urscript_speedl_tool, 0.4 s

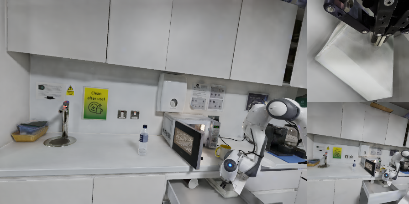R 594 645 1005, 33 72 61, 60 -66 46, 0. Camera 509, 1 11 99, 99 -11 0

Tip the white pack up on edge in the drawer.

speedl(in_tool([0.000, 0.001, -0.001, 0.00, 0.00, 0.00]), a=5)
rq_move(255)
